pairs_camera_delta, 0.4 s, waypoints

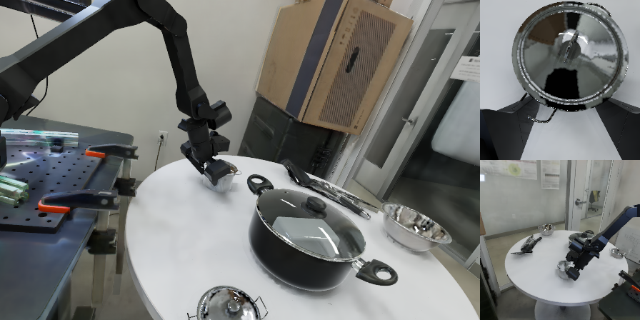R -98 51 786, 9 78 62, 61 45 -65, 66. Camera 391, 27 -89 -36

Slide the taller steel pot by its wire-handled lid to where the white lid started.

position x=+5 y=+1 z=+19 rotation rx=+1.7 ry=+6.8 rz=-1.8 grip=+1
